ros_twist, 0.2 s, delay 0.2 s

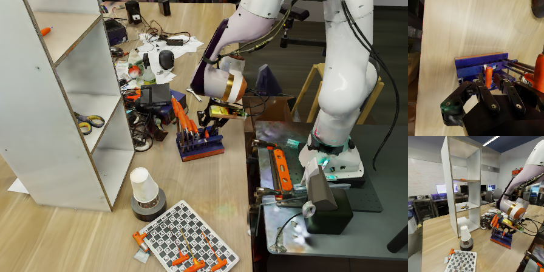R 418 -144 131, 25 9 -96, 92 28 27, 28. Camera 356 726 943, 7 -71 -70, -100 -9 0

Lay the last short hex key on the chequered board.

twist: {linear: {x: 0.003, y: 0.000, z: 0.003}, angular: {x: 0.00, y: 0.00, z: 0.00}}
gripper: {position: 0.028}
